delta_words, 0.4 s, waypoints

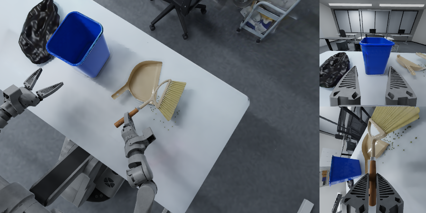R -156 983 134, -26 64 72, 34 76 -55, 25. L -526 925 318, 50 37 78, 84 -1 -54, 119. Camera 1104, 0 98 18, 100 0 0

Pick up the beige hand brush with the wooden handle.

R right 106 down 38 near 110 tipnear 2 cw 7 tipright 4 close 25 L close 1
